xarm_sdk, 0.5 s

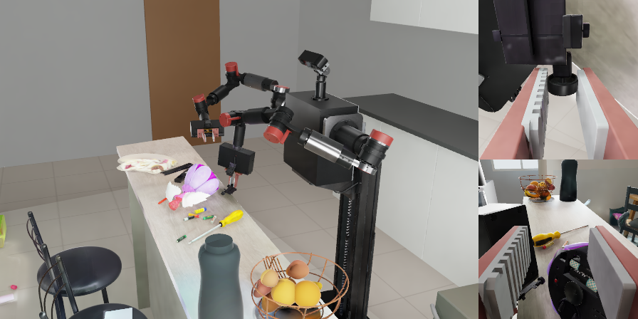R 384 -219 208, 20 98 -9, 98 -20 0, 30. L 320 -110 41, 8 -13 -99, 66 -74 15, 15. Camera 946 1676 837, -32 -88 -34, -94 34 0
right.set_servo_cartesian([383.9, -219.5, 208.4, 178.9, -84.7, 79.6])
right.set_gripper_position(369)
left.set_servo_cartesian([320.2, -110.4, 40.7, 171.6, 1.4, 41.7])
left.set_gripper_position(182)

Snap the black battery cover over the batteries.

right.set_servo_cartesian([383.9, -219.4, 208.4, 178.3, -84.7, 80.2])
right.set_gripper_position(373)
left.set_servo_cartesian([316.3, -81.3, 136.1, 156.4, 9.7, 23.1])
left.set_gripper_position(0)
